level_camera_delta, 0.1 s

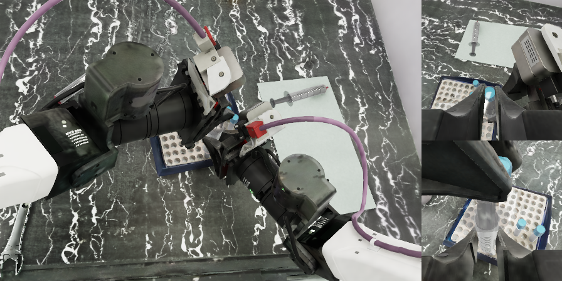R 89 577 268, -58 17 79, 81 1 59, 21. L 94 480 269, 88 25 41, 41 3 -91, 14. Camera 703, 13 90 41, 99 -14 0

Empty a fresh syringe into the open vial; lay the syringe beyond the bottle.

R501502500499500500479 L491534493492499508486
